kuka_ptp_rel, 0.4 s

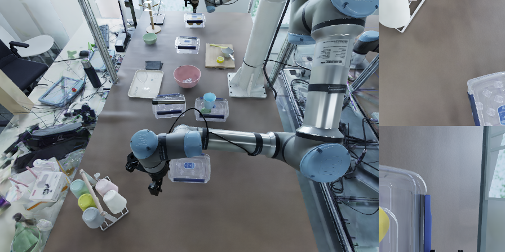R joints 73 -103 85 -68 96 15, 409 -991 104, 3 -61 -79, 4 -79 62, 29. L joints -94 -93 -91 -77 -137 22, 486 843 251, -6 -3 -100, -23 -97 5, 88. Camera 368 1123 1015, 3 -59 -81, -100 -4 0

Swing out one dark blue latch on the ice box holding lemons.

R: PTP_REL {A1 0.47, A2 0.71, A3 -2.83, A4 2.07, A5 0.08, A6 -0.46}
R: GRIP(28.2)
